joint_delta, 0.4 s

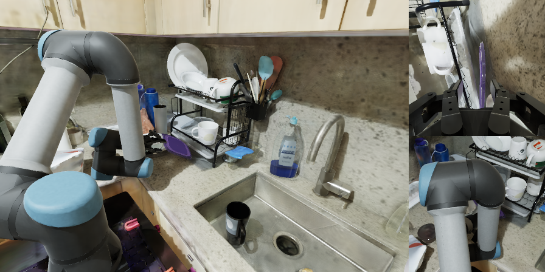R joints -138 -42 131 -236 -130 124, 412 346 254, 91 -3 -42, -40 22 -89, 42. Camera -14 -401 700, 62 66 -42, 73 -68 3

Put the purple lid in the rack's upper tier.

R507520482500494505500
